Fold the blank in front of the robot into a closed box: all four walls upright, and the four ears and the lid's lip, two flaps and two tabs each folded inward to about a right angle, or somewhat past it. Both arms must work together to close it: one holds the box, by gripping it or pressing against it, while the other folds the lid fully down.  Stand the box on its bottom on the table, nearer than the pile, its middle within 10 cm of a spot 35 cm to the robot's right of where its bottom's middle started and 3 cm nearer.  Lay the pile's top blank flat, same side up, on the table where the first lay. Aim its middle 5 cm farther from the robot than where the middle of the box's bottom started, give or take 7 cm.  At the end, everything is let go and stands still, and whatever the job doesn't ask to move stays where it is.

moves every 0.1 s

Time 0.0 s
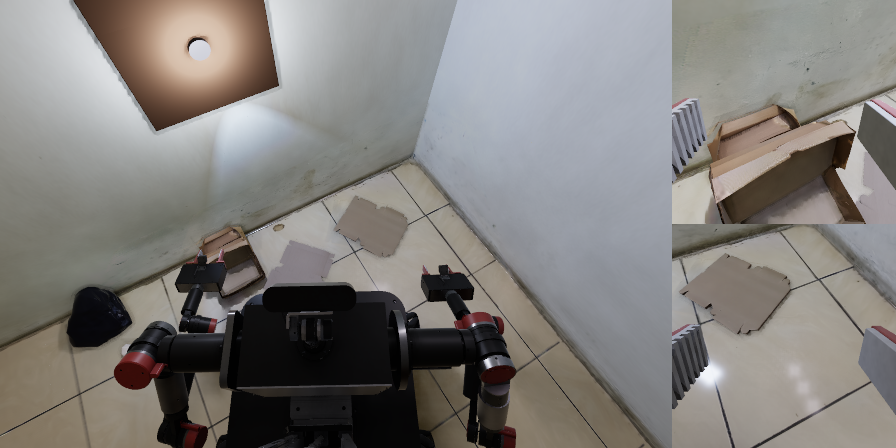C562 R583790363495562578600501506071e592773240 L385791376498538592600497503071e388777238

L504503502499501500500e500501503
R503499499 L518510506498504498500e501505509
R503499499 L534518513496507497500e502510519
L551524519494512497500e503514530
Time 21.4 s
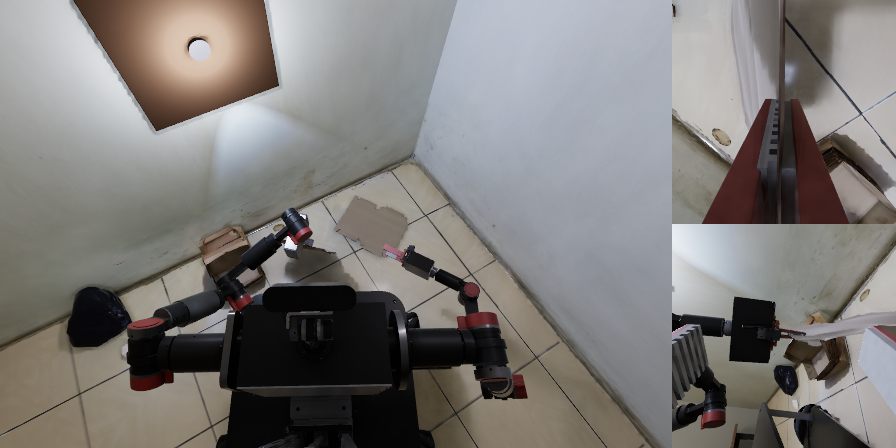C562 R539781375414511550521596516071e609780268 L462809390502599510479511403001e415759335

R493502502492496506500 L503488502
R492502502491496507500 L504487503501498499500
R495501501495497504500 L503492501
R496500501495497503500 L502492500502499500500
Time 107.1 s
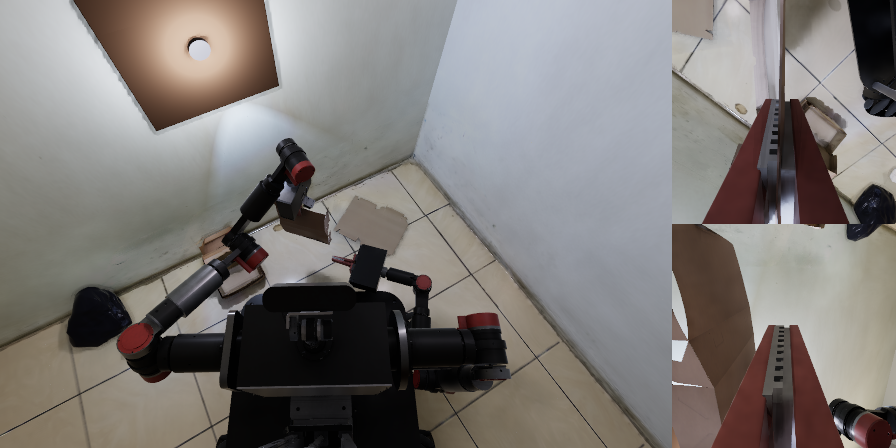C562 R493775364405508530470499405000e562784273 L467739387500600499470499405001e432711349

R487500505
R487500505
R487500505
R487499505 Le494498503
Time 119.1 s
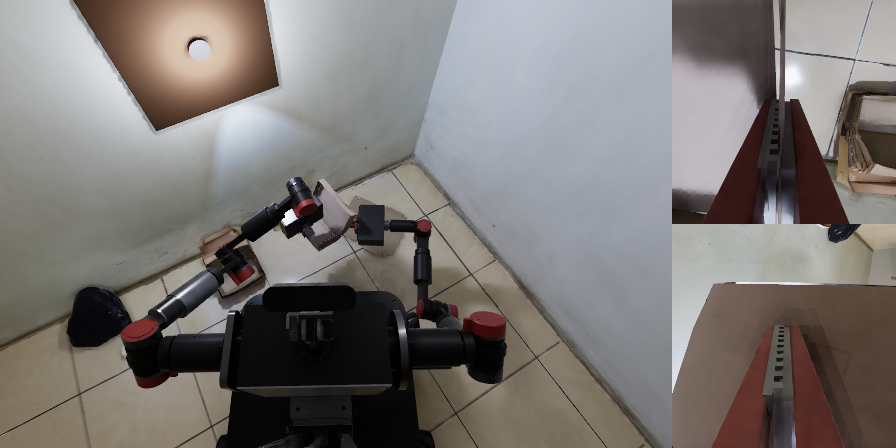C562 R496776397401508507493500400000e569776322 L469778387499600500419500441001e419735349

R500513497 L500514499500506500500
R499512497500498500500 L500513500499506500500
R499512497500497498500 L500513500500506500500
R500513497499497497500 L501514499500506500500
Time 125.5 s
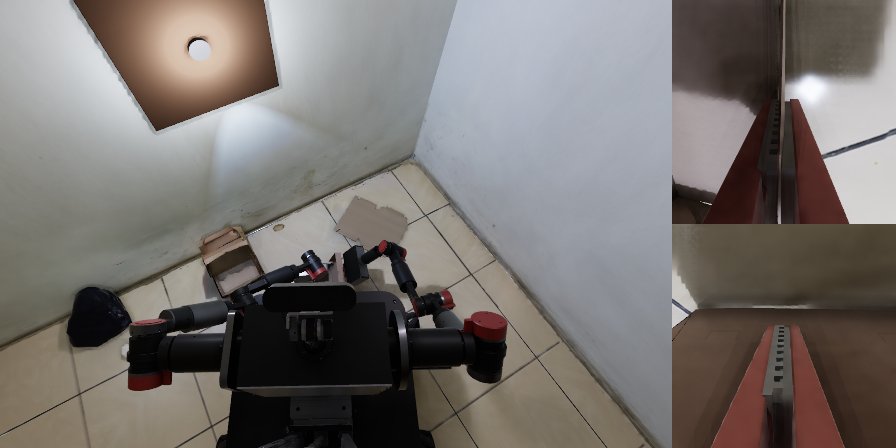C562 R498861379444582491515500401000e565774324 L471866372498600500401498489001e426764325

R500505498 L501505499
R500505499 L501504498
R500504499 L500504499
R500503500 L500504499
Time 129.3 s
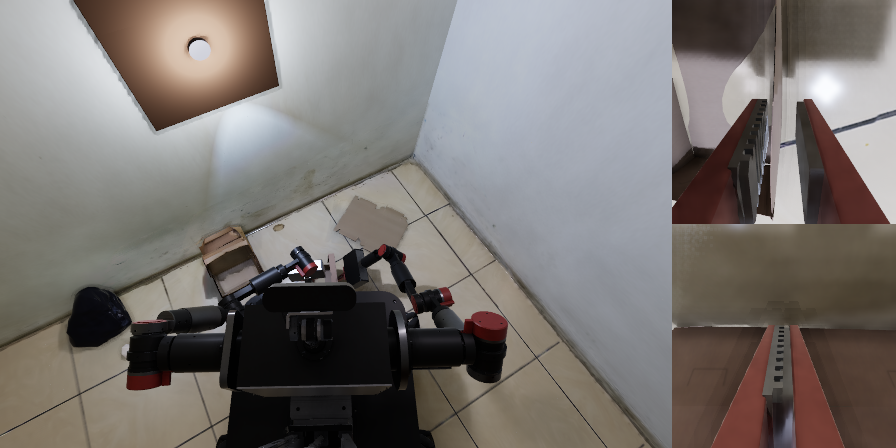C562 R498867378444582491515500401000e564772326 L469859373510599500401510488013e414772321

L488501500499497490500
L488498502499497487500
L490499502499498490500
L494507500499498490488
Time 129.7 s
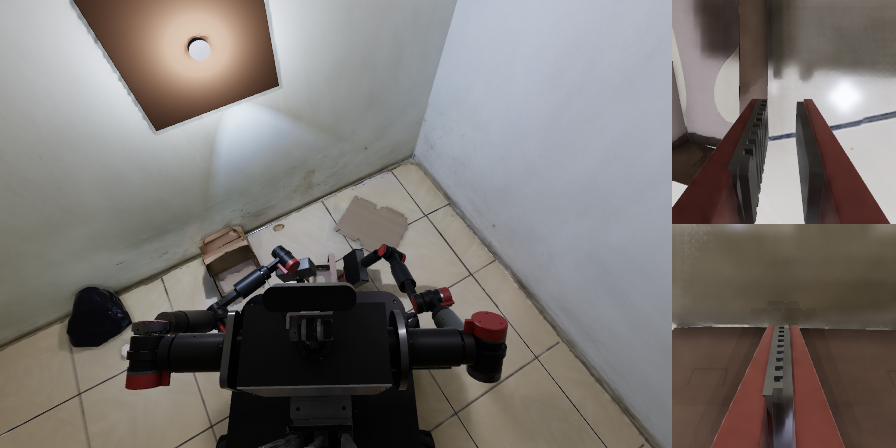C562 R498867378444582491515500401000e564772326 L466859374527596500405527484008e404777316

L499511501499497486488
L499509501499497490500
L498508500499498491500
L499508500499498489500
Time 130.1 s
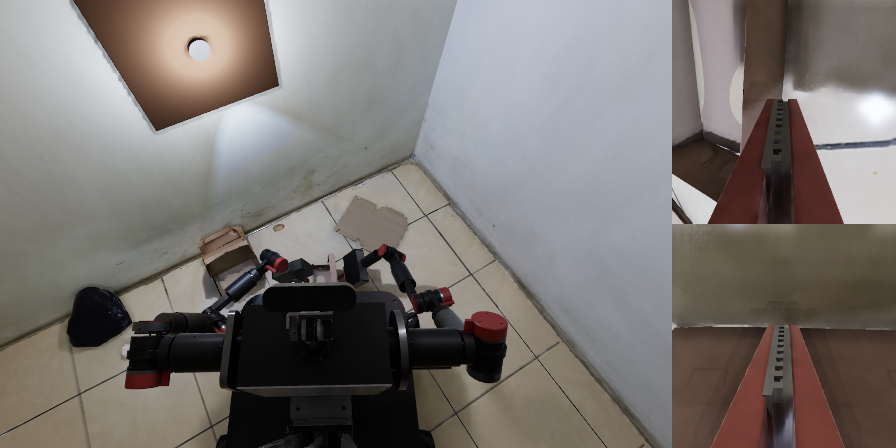C562 R498867378444582491515500401000e564772326 L466862374543590501412543481000e399779313

L498509501499498490500
L499506501499499494500
L500504501499498494500
L500505501500498492500
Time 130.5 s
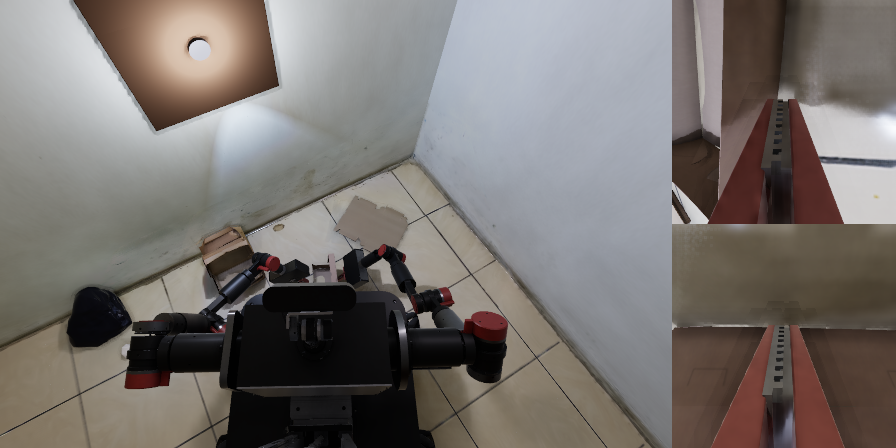C562 R498867378444582491515500401000e564772326 L465865374554584501418553479000e396779312

L499506500499498493500
L499506500499499494500
L500504500500499494500
L501503500500499497500e492498505
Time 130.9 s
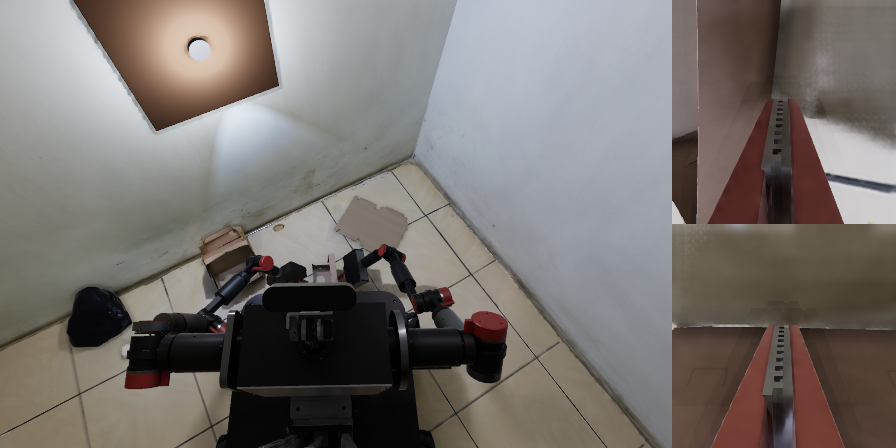C562 R498867378444582491515500401000e564772326 L465868373561579501423559477000e395779312

L503502500e493497508
L504501500
L504501501
L504501501
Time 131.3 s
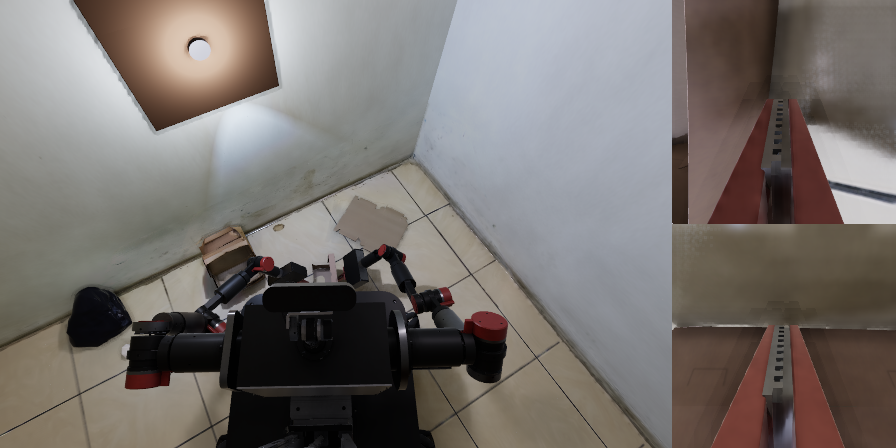C562 R498867378444582491515500401000e564772326 L466869374561579502423559476000e393779314

L504501501
L504502500
L504502500e496496507
L504501501e495496509
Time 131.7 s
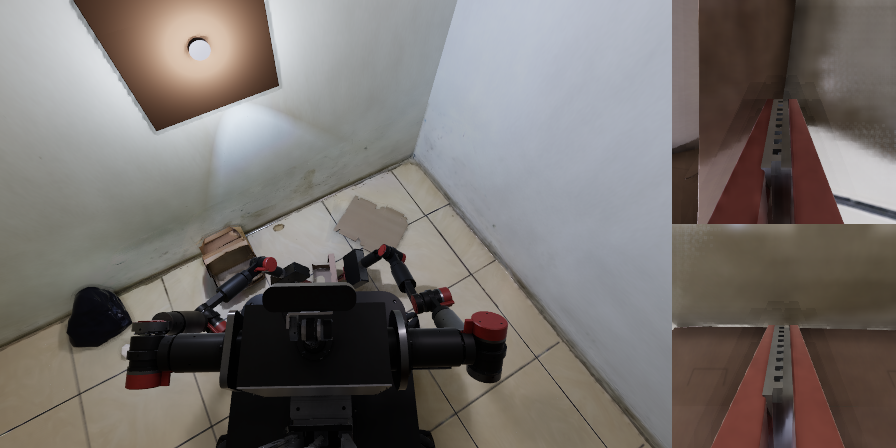C562 R498867378444582491515500401000e564772326 L469869374561579502423560477000e394778316

L503501501
L503501501
L503501500
hold
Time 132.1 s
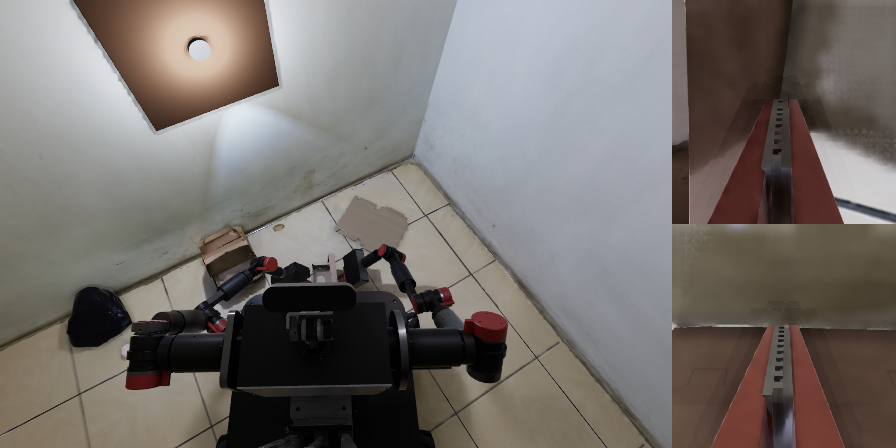C562 R498867378444582491515500401000e564772326 L469870374561579502423559476000e394777317

hold
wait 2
R500495500
R500490500
R496492499
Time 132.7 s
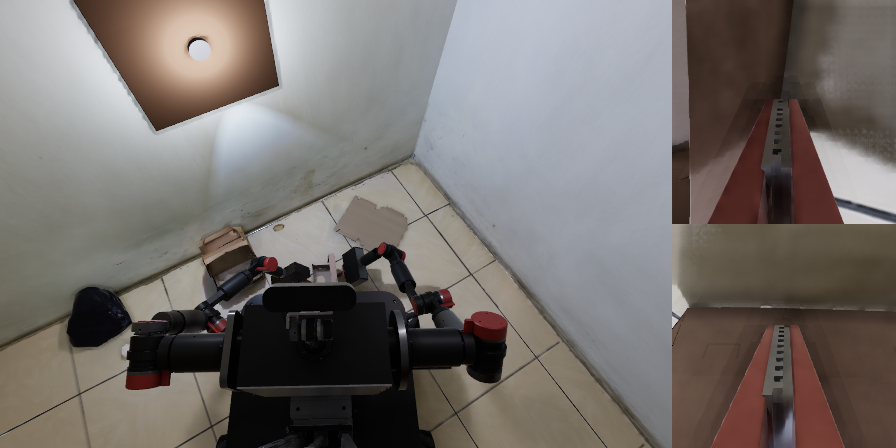C562 R497864379443582492514500401000e564773325 L469870374561579502423559476000e394777317

R491493500
R496490500
R502487500 Le495497505
R503487500 Le494497506
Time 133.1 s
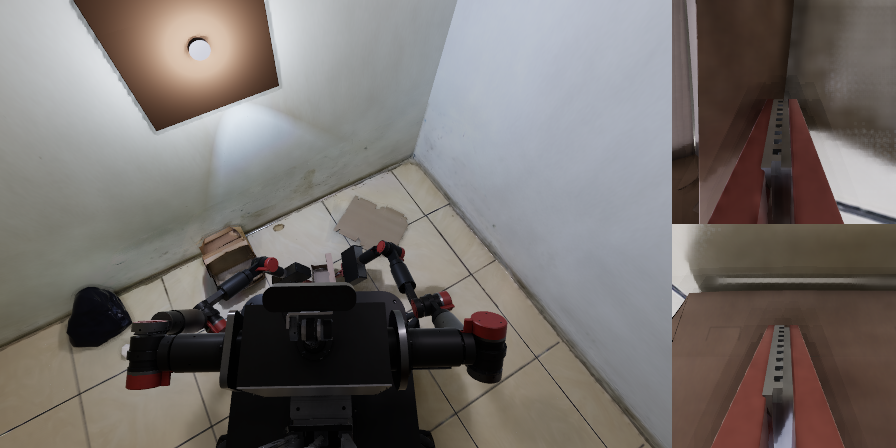C562 R496859379443582492514500401000e564774323 L470870374561579502423560477000e393777318

R504488499
R504489500
R502488500
R500487500
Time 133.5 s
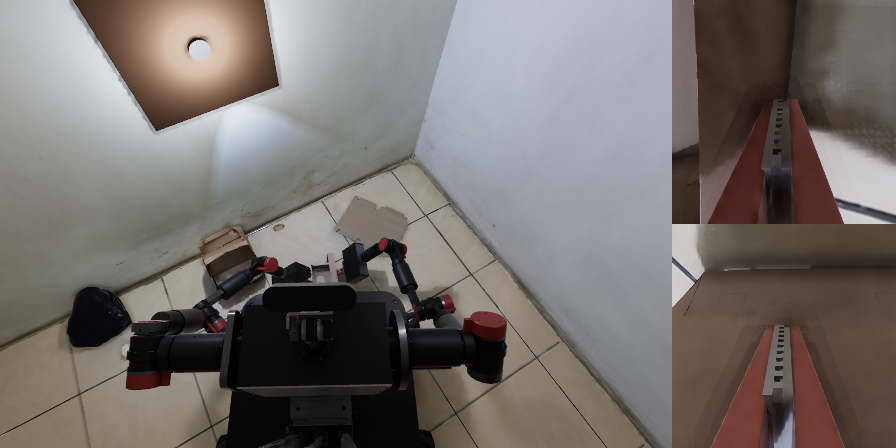C562 R497853379443582492514500401000e566776321 L470870374561579502423560477000e393776318

R500487500
R500487499
R500487499 Le495497505
R500486500 Le495497505
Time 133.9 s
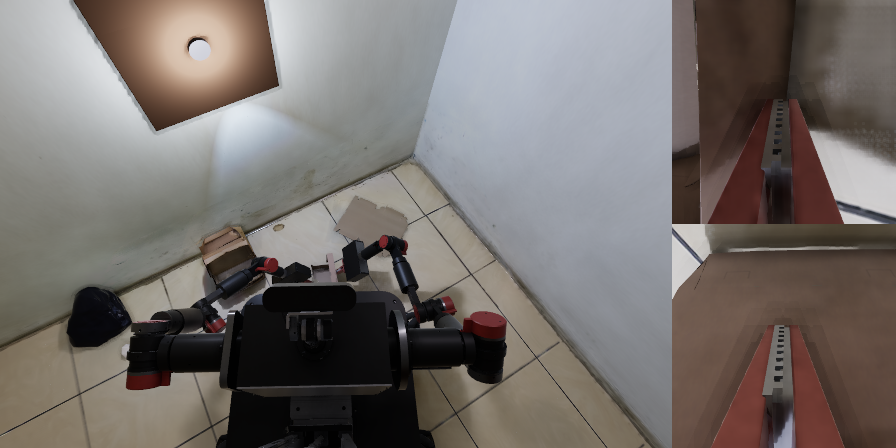C562 R497847379443582492514500401000e566777320 L470870374561579502423560477000e392776319

R500486500
R500488500
R494495499
R489500499
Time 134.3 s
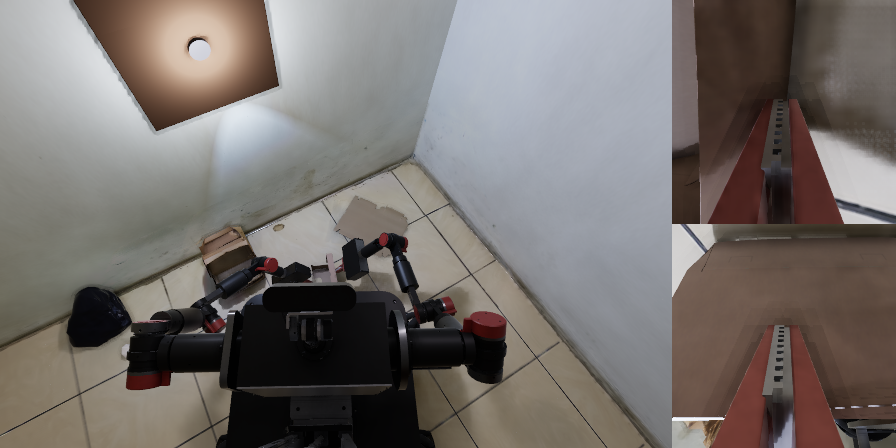C562 R496844378443582492514500401000e566777320 L470870374561579502423560477000e392776319

R486500499 L501500500
R486500499
R492500500
R493502500 L501500500
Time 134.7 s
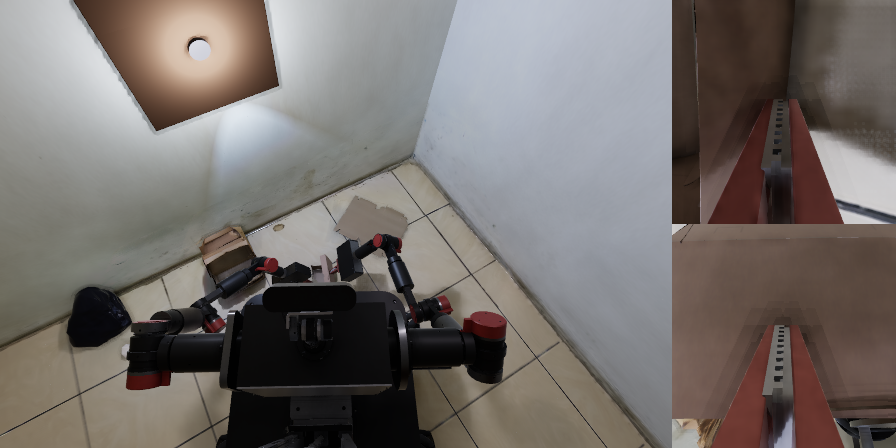C562 R491845377443582491515500401000e563776320 L470870374561579502423560477000e392776320

R489504499 L502500500e498497506
R487505499 Le497496506
R489504500
R490505500 L501500500
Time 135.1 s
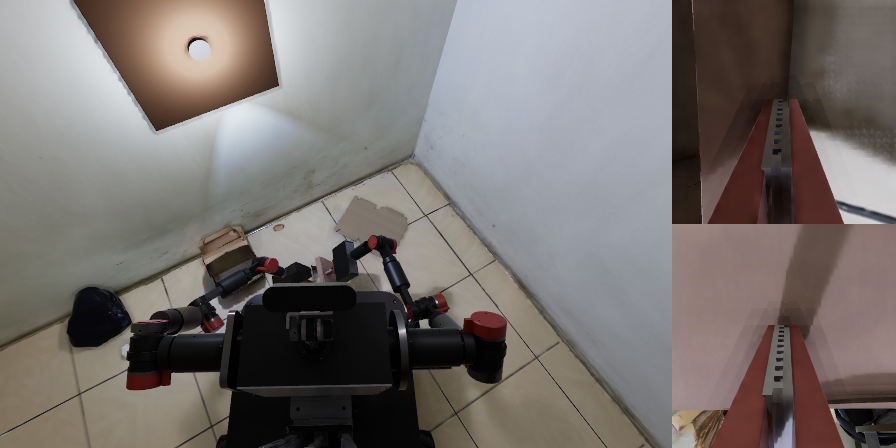C562 R486847377443582491514500401000e560775321 L470870374561579502423560477000e391775321

R491508499
R491509499 L502500500
R492508500
R495504500
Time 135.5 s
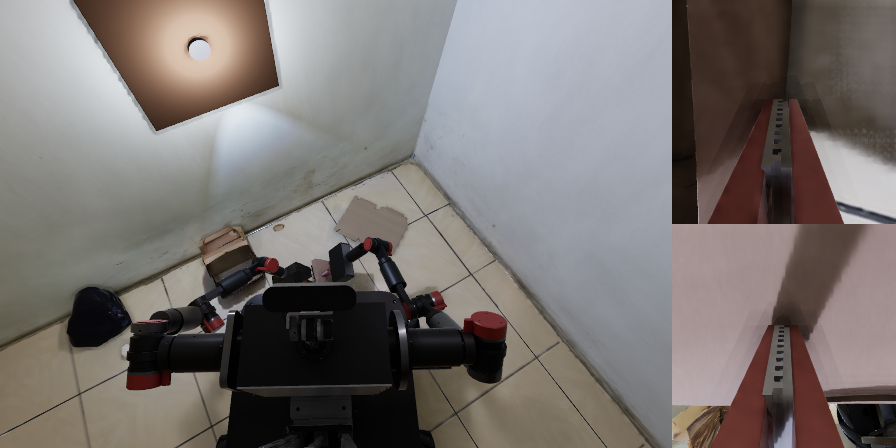C562 R483850377443582491514500401000e558773322 L470870374561579502423560477000e391775321

R496504500
R496507500 L501500500
R497507500
R497506500 L501500500
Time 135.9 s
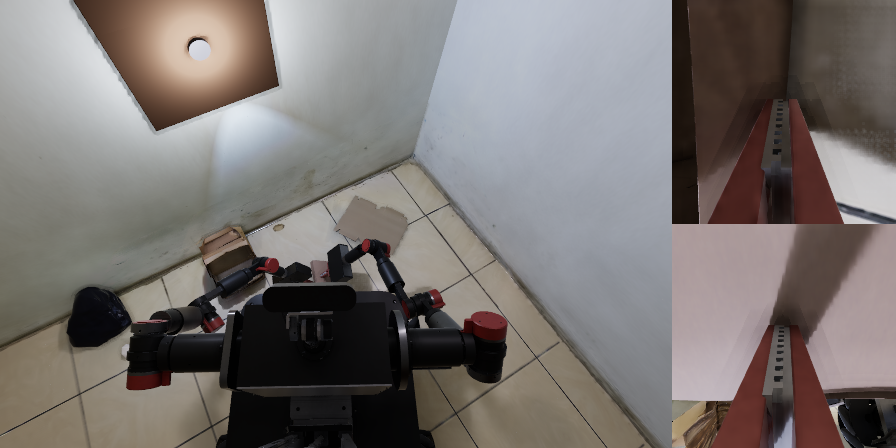C562 R482853376443582491515500401000e557772323 L470870374561579502423560477000e391775321

R497505500 L502500500
R498505500
R499505500
R499504500
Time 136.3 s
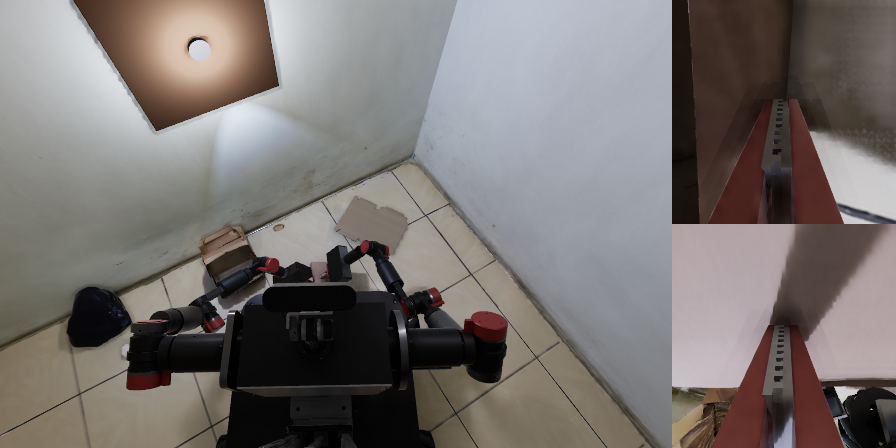C562 R481855376444582491515500401000e556771324 L471870374561579502423560477000e391775321

R499504500 L501500500
R499504501
R499503501
R500502500 L501500500
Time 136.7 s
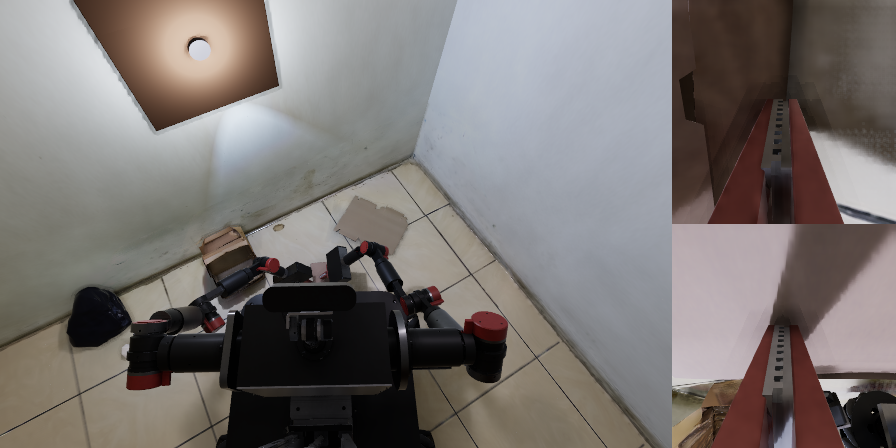C562 R481857376444582491515500401000e555771325 L471870374561579502423560477000e392775321

R500502500
R500503500
R500503500 L501501500
R500502500
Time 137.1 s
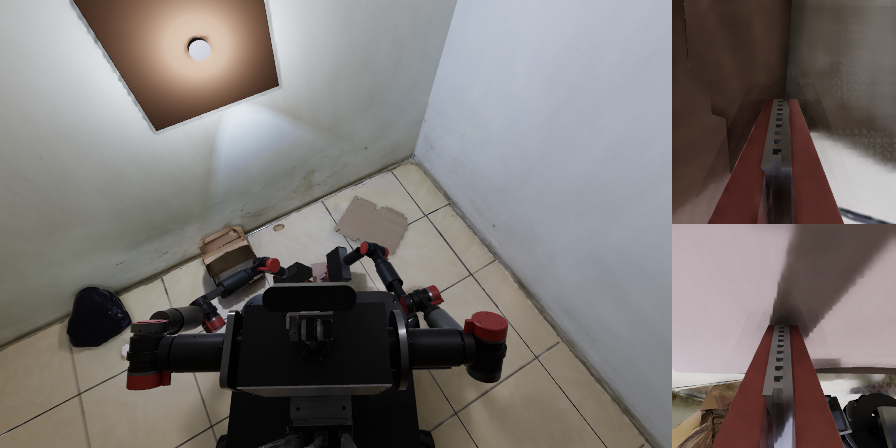C562 R481858376444582491515500401000e555770325 L471870374561579502423559476000e392775321

R500502500
R501502500 L501500500
R501502500 L502500500
R501503501 L502500500
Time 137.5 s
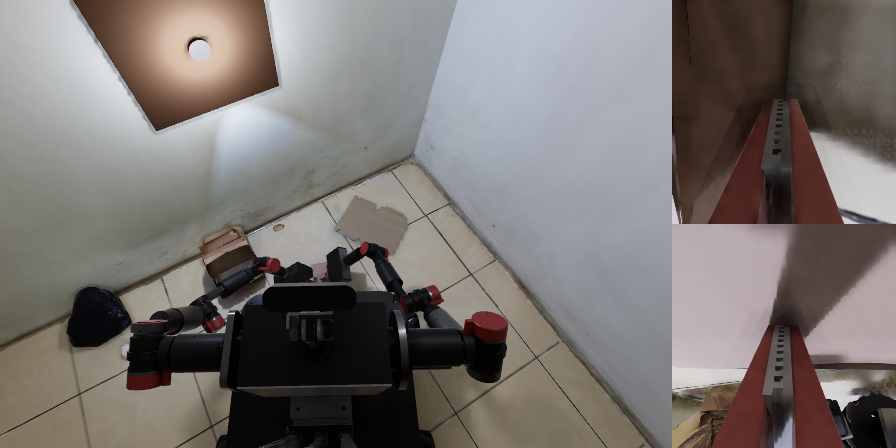C562 R481859376443582491515500401000e555770325 L472870374561579502423559477000e392775321

R501502501
L502500500
L503500500
L502500500
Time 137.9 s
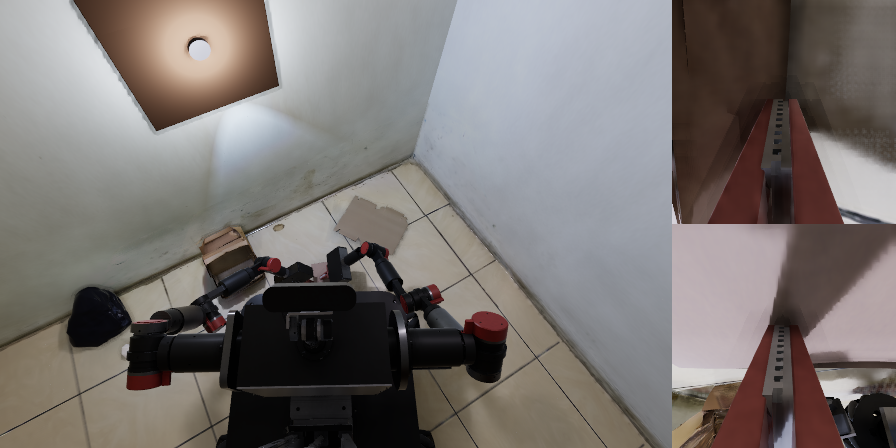C562 R481859377443582491514500401000e555770326 L472870374561580502423559477000e393774322

hold
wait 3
R500501500 L501500500
R500502500 L502500500
L501500500
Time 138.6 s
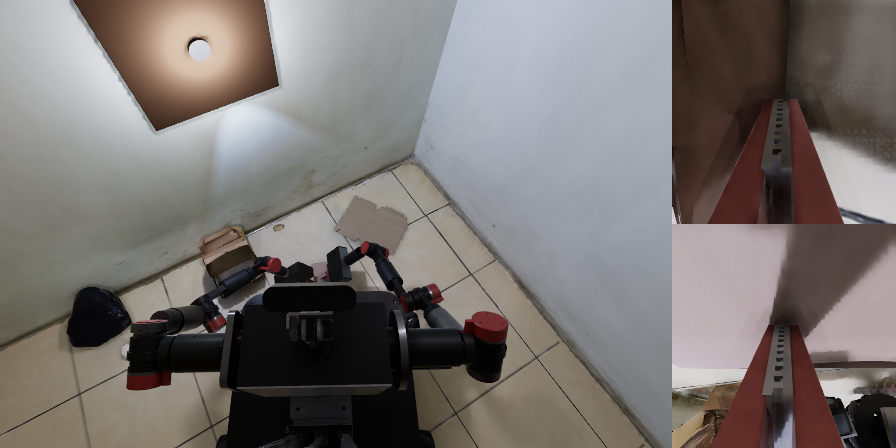C562 R481859377443582491514500401000e555770326 L472870375560580502423559477000e393774322

hold
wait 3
R503495500
R505490501
R506489500
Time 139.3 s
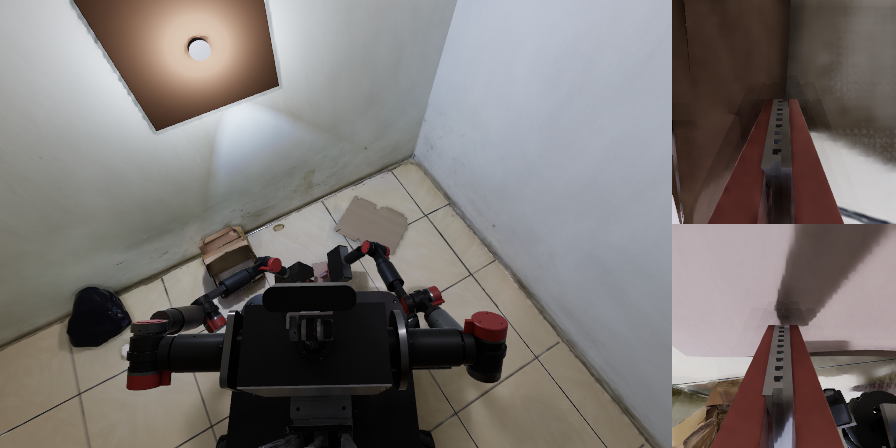C562 R482856377443582492514501401000e556771324 L472870375561579502423559477000e393774322

R506488499
R505490499
R508496497 L506500500
R512500496 L511500500
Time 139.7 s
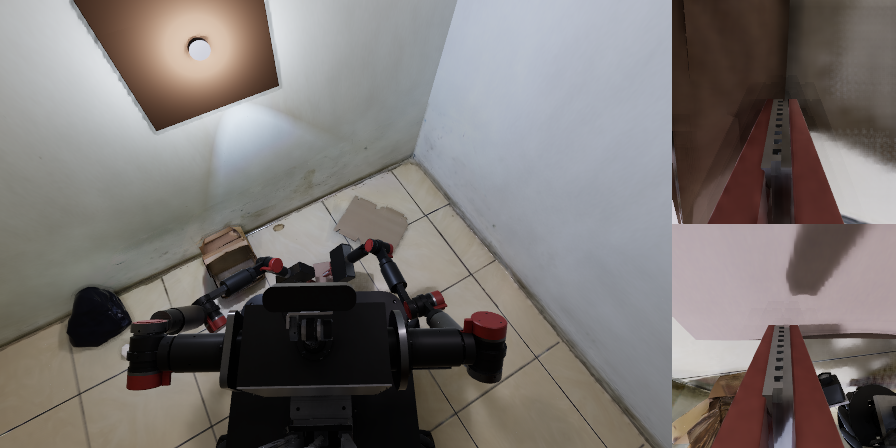C562 R485853377443582492514501401000e559774322 L474870374561579502423560477000e395774322

R514501495 L513499500
R513501495 L513499501
R511501495 L511500501
R511500495 L511500500
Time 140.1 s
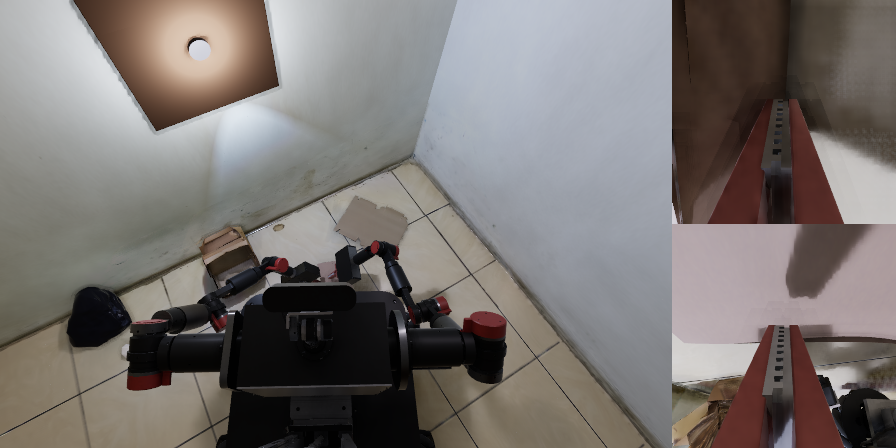C562 R490853375443582492515501401000e562776319 L479870374561579502423559476000e400773323

R512500495 L513500500
R513501495 L514499500
R513501495 L513499500
R511501495 L511500500
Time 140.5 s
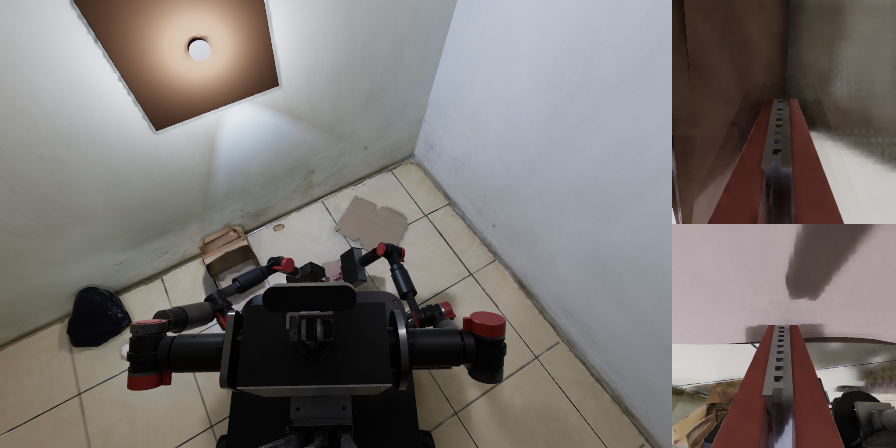C562 R496854373443582492515500401000e565778316 L485870374561579502423559477000e404772325

R504501497500500498530 L500498500
R499500499500500496530 L490497500
R498500500500501496522 L485498500
R497500499500501496510 L485498500
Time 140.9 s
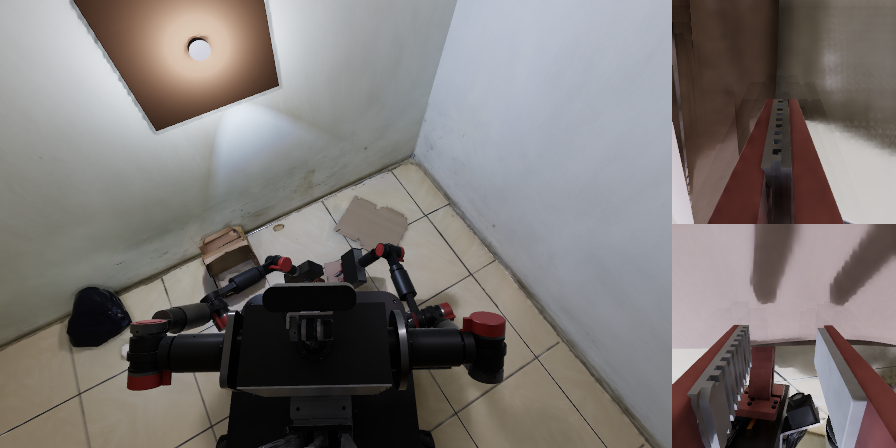C562 R496854373447585493513500401030e565779315 L482868376561579503423560477000e400772324

R497500499500500495500 L486498500
R497500500501500495500 L486498499
R497500500501500496500 L486498499
R498500499500500497500 L487499500
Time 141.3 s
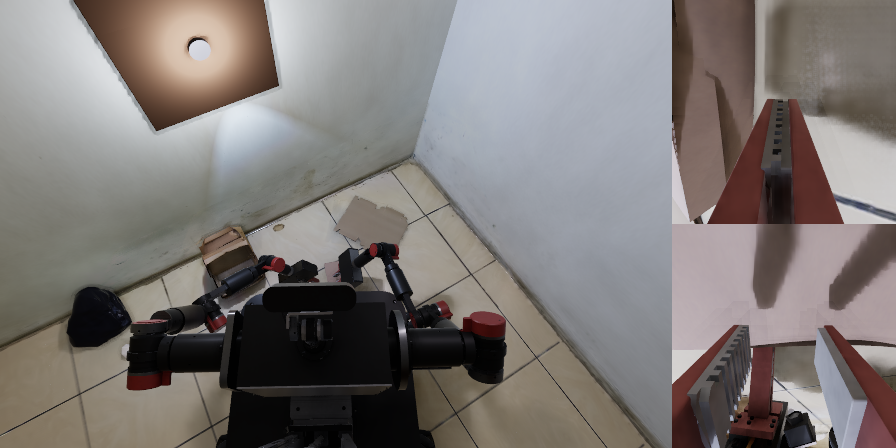C562 R495854373453588494513500401030e563778315 L476867376561579503423560477000e394774322

R494500499500501495534 L489495501
R489500500500501493534 L490491501
R488499500501500494524 L491492500
R489500499501500494512 L491492500
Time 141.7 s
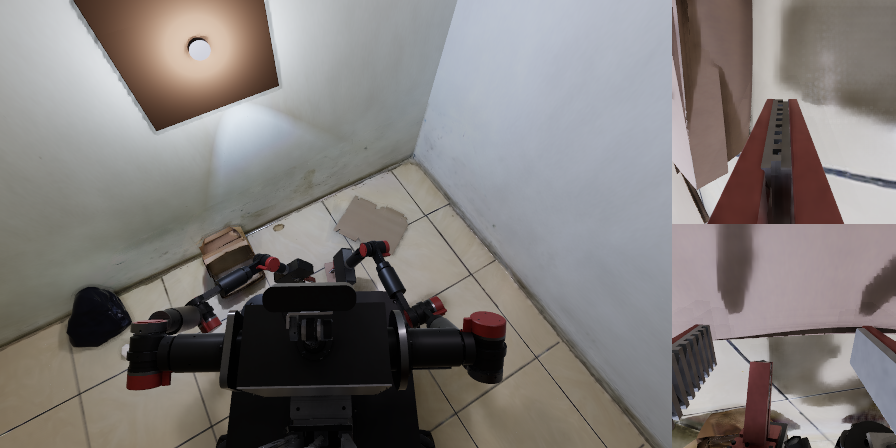C562 R491854372461592495512500401063e558776317 L472864376561579503423560477000e389774321

R488500499500500493500 L491491501
R489499499500500494500 L491492501
R490499499501501494500 L492493500
R490500499501501494500 L492493500
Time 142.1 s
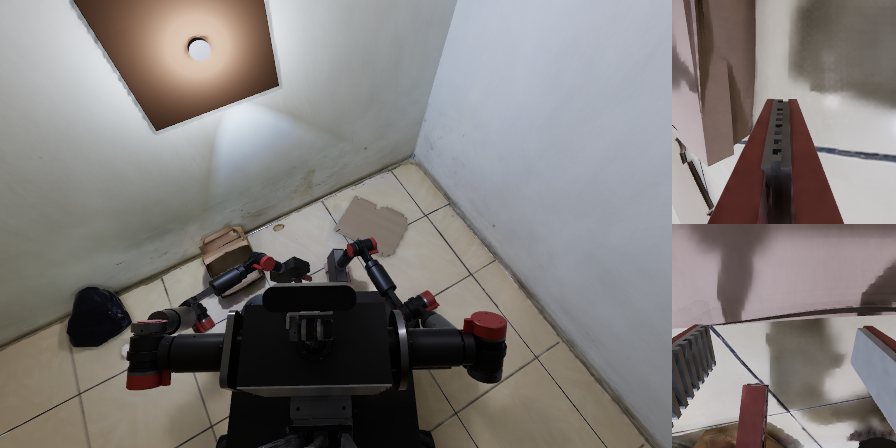C562 R487854372471596496511500401063e552773319 L469860376561579503423560477000e384774320

R491500500500500495500 L492493501
R492499500500500496500 L494494501e496502496
R493499500501500496500 L495495500e497502496
R493500499500500496500 L495496500
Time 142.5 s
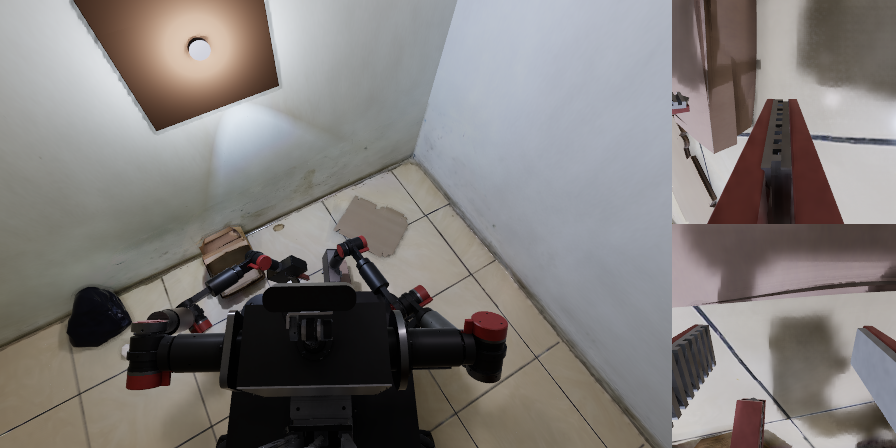C562 R484854371477597497511499401063e547769321 L466857376561579503423560477000e381775319

R494500500500500497500 L495495500
R494499500501500497500 L495496500
R495500499500501497500 L496497500
R496500500500501498500 L497497500
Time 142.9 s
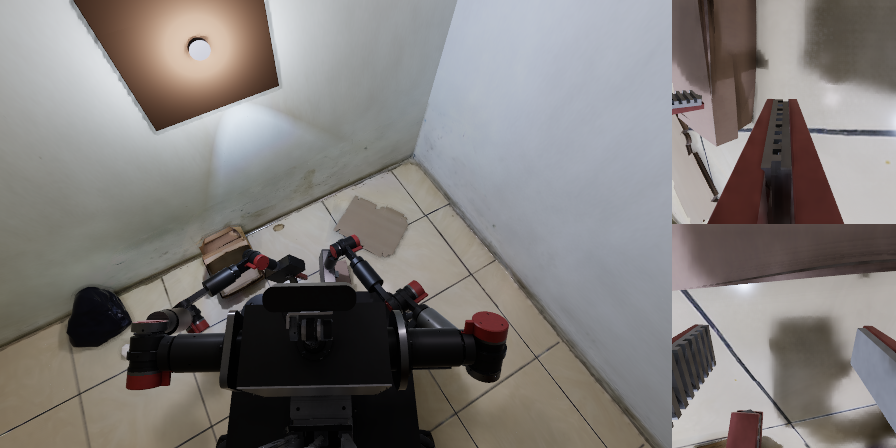C562 R481854371481598498511500401063e543766323 L465856376561579503423560477000e379775319

R497499500 L498497500
L497498500
L497498501
L498498500
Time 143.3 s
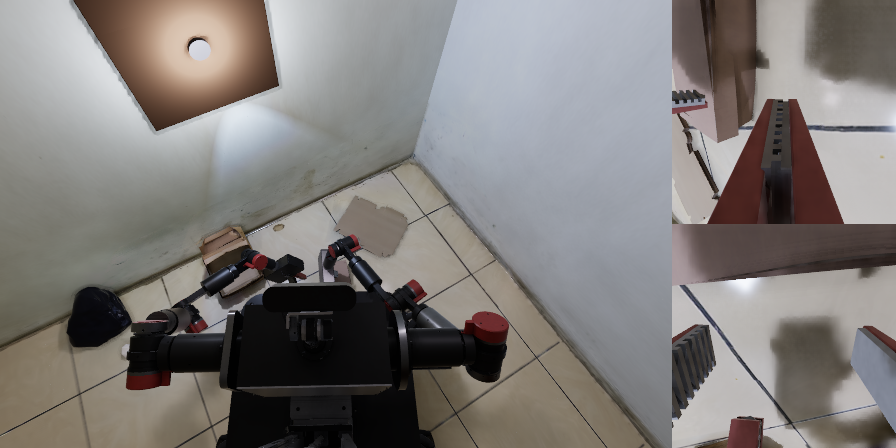C562 R481854371482598498510500401063e543765323 L464855376561579502423560477000e378774319

L498498500
L497498500
L497498500
L498498500
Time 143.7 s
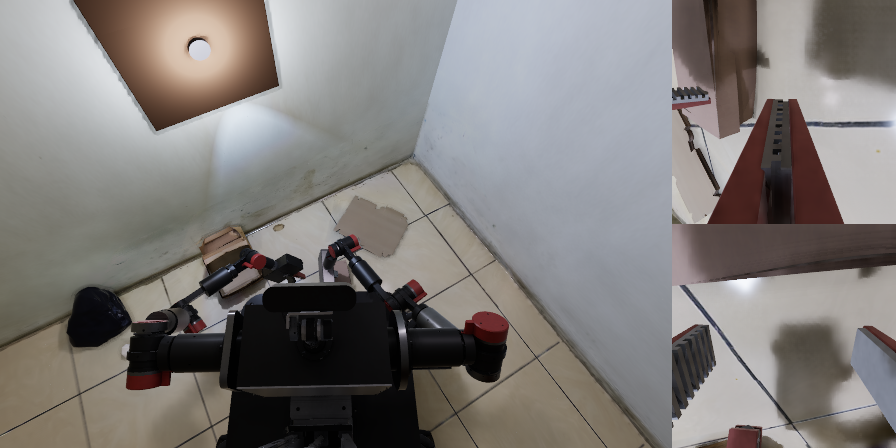C562 R481854371482598498510500401063e543765323 L463853376561579503423560477000e377774319

L498498500
L498498500
L498498500
L498498500
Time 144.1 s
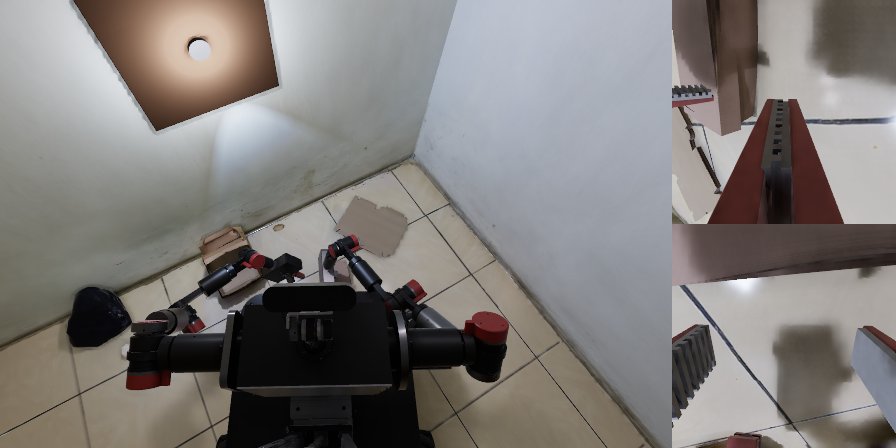C562 R481854371482598498510500401063e543765323 L462853376561579503423560478000e376774318

L498498500
L498499500
hold
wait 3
R500506500 L499498500500500500540
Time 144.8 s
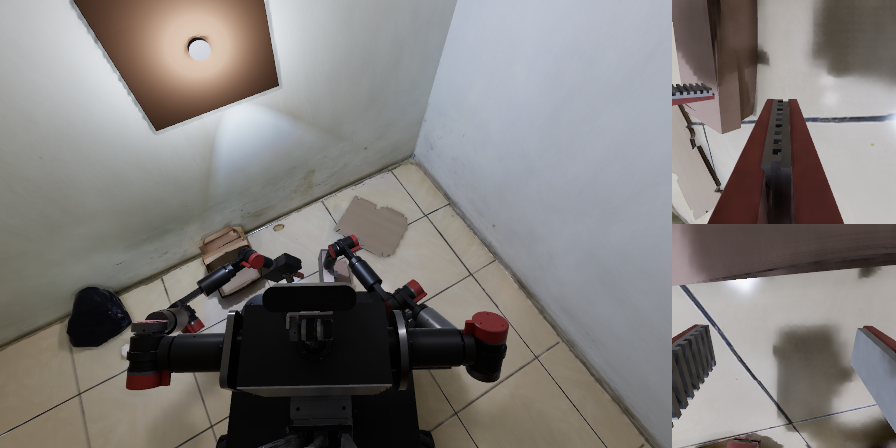C562 R481855371482598498510500401063e543765323 L461852376561579503423560477004e375774318

R500512500 L498496500500500500540
R500513500 L497496500500500500540
R499513500 L497496501500500500540
R500514501 L498496501500500500538
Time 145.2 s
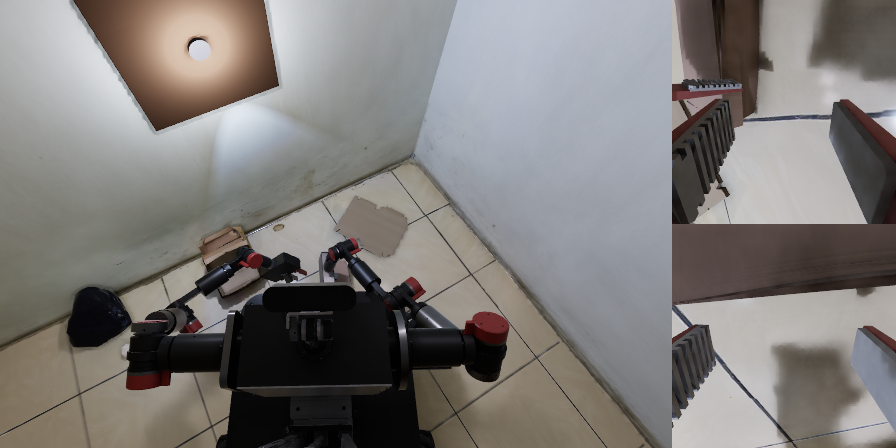C562 R481861371483598498510500401063e541763325 L460850376561579502423560477050e374774318

R500513501 L498496500500500500526
R499513500 L498496500500500500514
R499512500 L498496500
R506506501 L497495500
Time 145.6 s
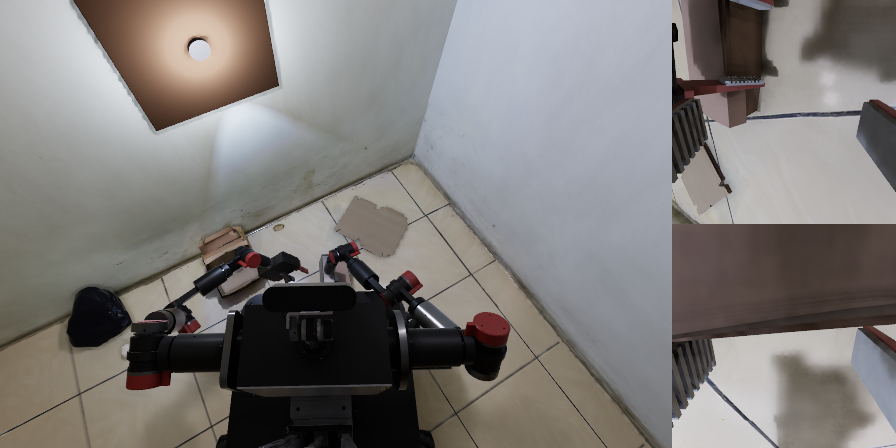C562 R481865372482598499511500401063e539760327 L459848376561579502423560477070e373773318

R512500502e510512494 L496493501
R514500502e511513493 L495492501
R514502499 L495492501
R514501500500500498500 L496494500
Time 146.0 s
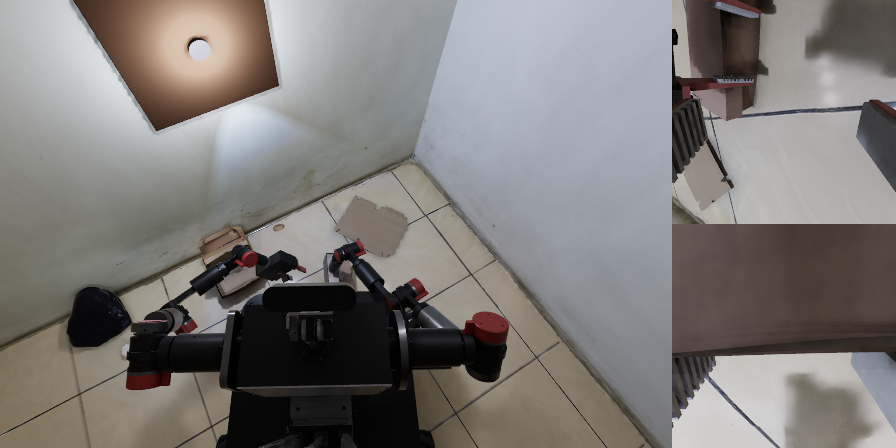C562 R486865373482598499511501401063e544765324 L458845376561579502423560477070e370773318

R515501499 L497495500
R514500499 L497495501
R514501499500500498500 L498495501
R515501499 L498495500
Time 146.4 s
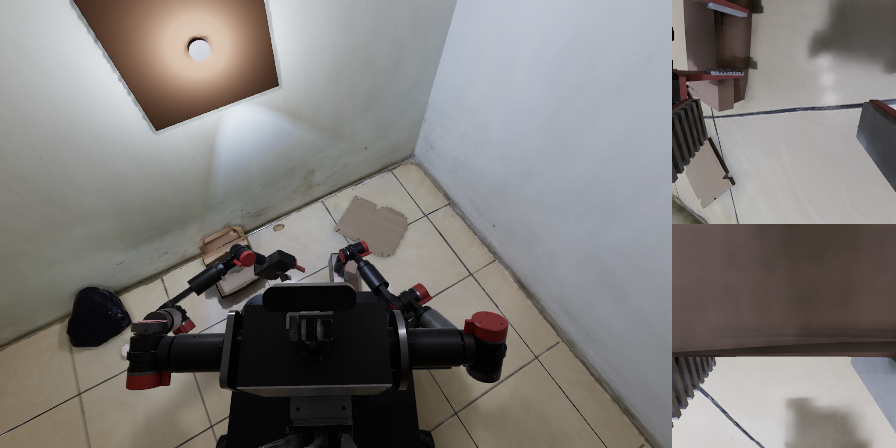C562 R492865373484599499510500401063e547769322 L457844375561579502423560477070e369772318

R514500499500501499500 L497495500
R512500499 L497496500
R512500499500501499500 L498496501
R514501500500501498500 L498496501
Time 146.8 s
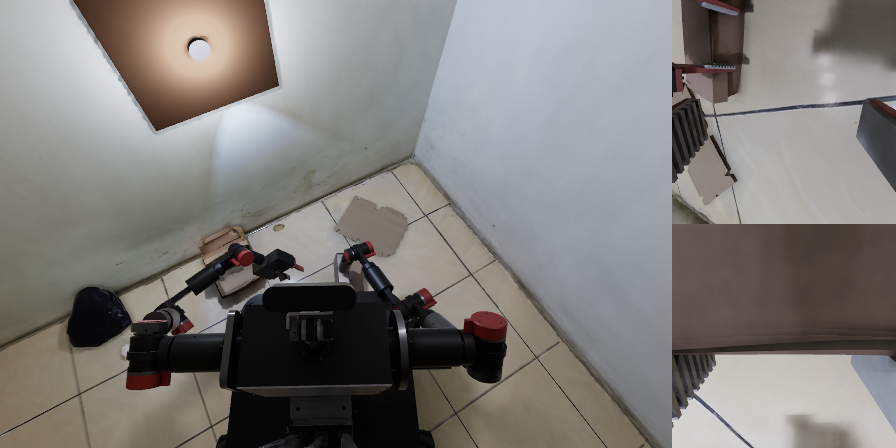C562 R498865373486599499509500400063e551772320 L456842375561579502423560477070e368772318

R514501500 L497496500
R514500499500500499500 L497495500
R514500499500500498500 L497495500
R514501500 L497495501
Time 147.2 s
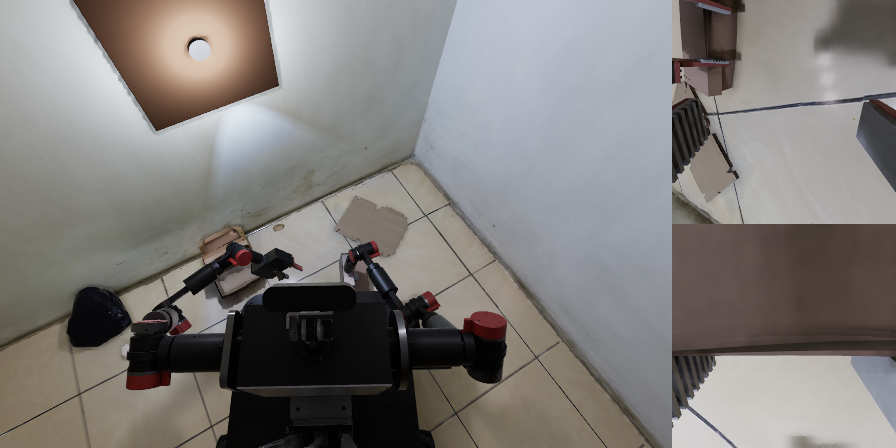C562 R504865373488599499508500400063e554774318 L454840375561579502423560477070e366771317

R512501500 L498496501
R512500499500501499500 L498496500
R513500499500501498500 L497495500
R514500499 L497495501
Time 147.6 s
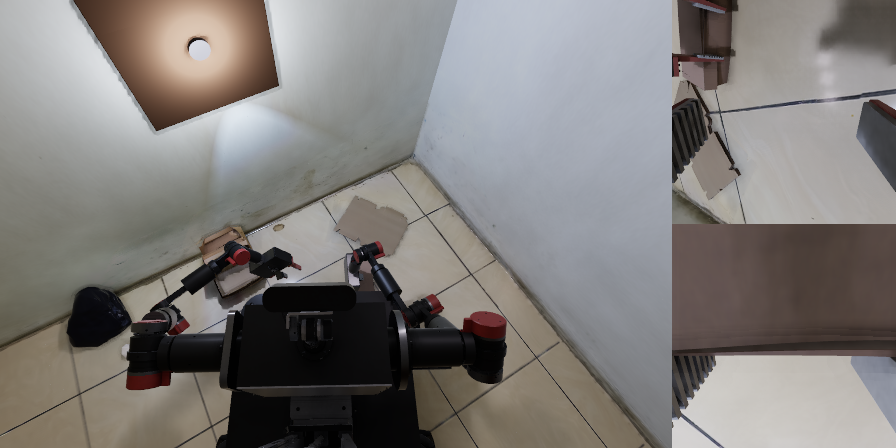C562 R509865373490600500508500400063e557776317 L453838375561579502423560477070e365770318

R514500500500501499500 L497495501
R514501500500501498500 L498495500
R514501499 L498496500
R512500499 L498496501
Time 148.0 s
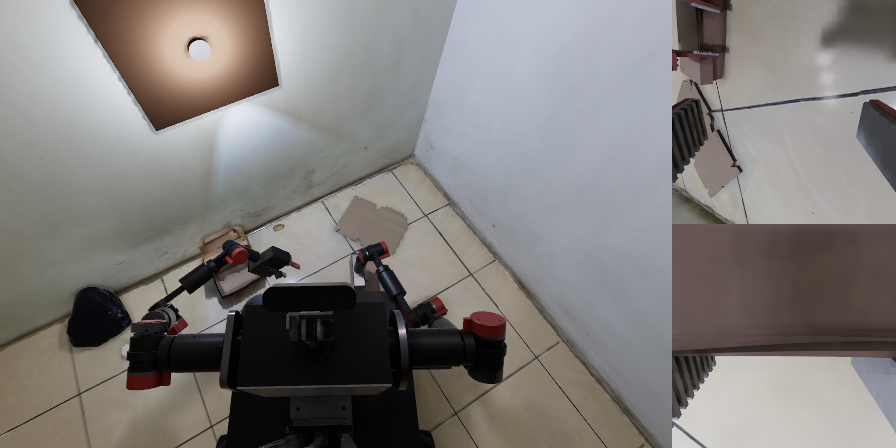C562 R515866373492600500507501400063e560778315 L452836375561579502423560477070e364770318

R512500500500500499500 L497496500
R514500500500500498500 L497495500
R514500499 L497495501
R514501499500501498500 L498495501
